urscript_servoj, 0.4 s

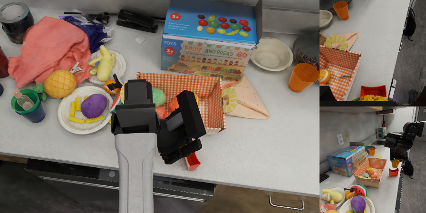R joints 10 112 113 -77 49 75, 416 -28 152, 29 -72 -63, -94 -34 -5, 49. Camera 156 -1 769, 50 6 -86, 13 -99 0
servoj([0.1778, 1.9577, 1.9673, -1.3387, 0.8603, 1.3158])
rq_move(86)

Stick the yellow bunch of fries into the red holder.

servoj([0.2378, 1.9228, 1.9080, -1.3206, 0.9373, 1.3421])
rq_move(136)
